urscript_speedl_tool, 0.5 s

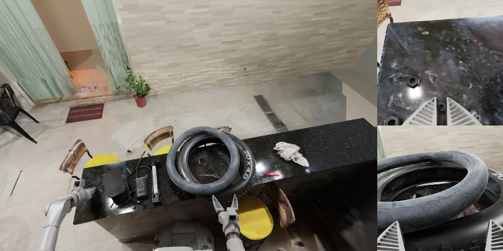R 200 1113 421, -1 35 94, 100 0 1, 119. L -679 1249 528, -7 81 58, 99 0 11, 10. Camera 1269, -1 75 67, 100 1 0

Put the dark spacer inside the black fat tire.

speedl(in_tool([0.000, 0.000, 0.000, 0.00, 0.00, 0.00]), a=5) # right
rq_move(3) # right
speedl(in_tool([0.002, 0.000, -0.061, 0.00, 0.00, -0.01]), a=5) # left
rq_move(255) # left
